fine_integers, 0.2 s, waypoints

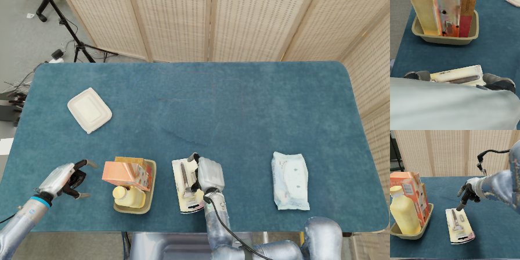R 348 12 110, -1 73 -68, 100 3 2, 81, tips -21 85 124, -40 156 130, -35 78 85, -49 75 73, -66 69 67. L 322 333 96, -4 -63 -78, 99 -11 4, 82, tips 0 83 126, 19 154 138, 23 79 99, 39 77 85, 54 69 73. Camera 210 -19 849, 37 2 -93, 3 -100 -1
34771,1185,10981,-17076,-17664,-7624,8088,-2141,8460,12354,-3963,15648,13047,-3539,7768,8519,-4946,7459,7312,-6593,6932,6733,32163,33273,9601,19376,17053,-6454,8245,-23,8270,12564,1856,15381,13767,2339,7868,9874,3867,7663,8486,5360,6898,7300

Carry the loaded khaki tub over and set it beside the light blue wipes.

34208,3784,10129,-16934,-17344,-7459,8039,-2141,8459,12354,-3963,15648,13047,-3539,7768,8518,-4946,7459,7312,-6593,6931,6733,32163,32703,8820,19457,16950,-7043,8051,-22,8264,12568,1857,15387,13766,2339,7868,9874,3867,7663,8486,5360,6898,7300
